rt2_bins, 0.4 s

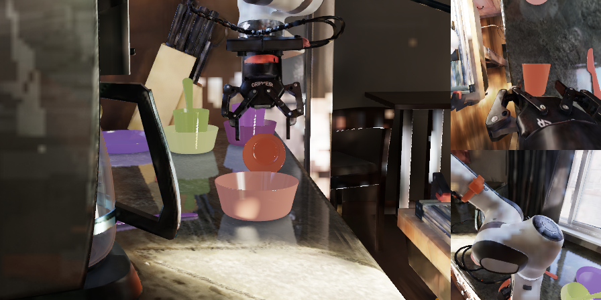R 385 -205 55, 0 32 -95, 99 -11 -4, 89. Camera 479 1007 271, -2 -98 -19, -100 2 0

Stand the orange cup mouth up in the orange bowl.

0 129 135 131 69 136 128 1
